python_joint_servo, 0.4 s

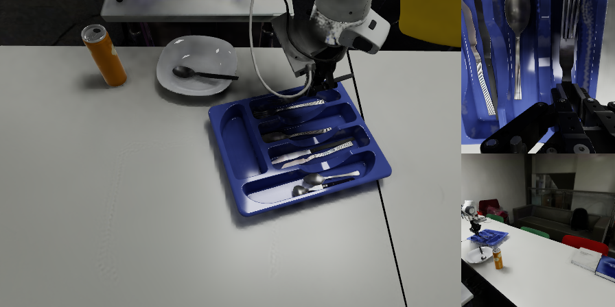R joints 17 23 11 -121 -7 145 -71, 508 273 96, -1 0 -100, -97 -25 1, 11. Camera 946 89 627, -46 0 -89, 0 100 0
arm.servo_j([0.303, 0.410, 0.189, -2.117, -0.122, 2.523, -1.245])
arm.gripper.move(0.011)

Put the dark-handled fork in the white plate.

arm.servo_j([0.235, 0.265, 0.188, -2.325, -0.102, 2.591, -1.292])
arm.gripper.move(0.000)
